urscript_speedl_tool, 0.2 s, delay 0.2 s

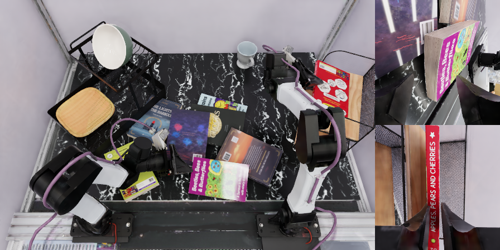R 438 761 610, 90 21 37, 27 -96 -11, 15. L -24 922 356, 85 44 29, 51 -82 -25, 62. Camera 975, -1 86 50, 100 1 0

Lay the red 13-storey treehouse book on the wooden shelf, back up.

speedl(in_tool([-0.017, -0.022, 0.015, 0.00, 0.00, 0.00]), a=5) # right
rq_move(254) # right
speedl(in_tool([0.000, 0.000, 0.000, 0.00, 0.00, 0.00]), a=5) # left
rq_move(72) # left
